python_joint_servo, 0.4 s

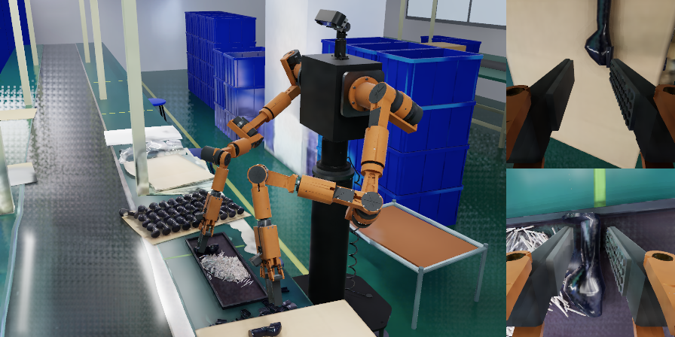R joints 153 -110 -136 -35 26 72 47, 565 90 26, 35 19 -92, -3 -98 -21, 29. L joints -122 -55 126 -93 -23 112 -25, 501 626 140, 0 41 -91, 0 -91 -41, 32. Camera 940 1679 915, -32 -88 -34, -94 34 0
right.servo_j([2.669, -1.927, -2.370, -0.616, 0.452, 1.248, 0.824])
right.gripper.move(0.029)
left.servo_j([-2.126, -0.967, 2.191, -1.625, -0.405, 1.958, -0.429])
left.gripper.move(0.032)

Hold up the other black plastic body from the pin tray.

right.servo_j([2.667, -1.930, -2.373, -0.605, 0.450, 1.238, 0.823])
right.gripper.move(0.031)
left.servo_j([-2.121, -0.961, 2.190, -1.622, -0.404, 1.955, -0.426])
left.gripper.move(0.033)
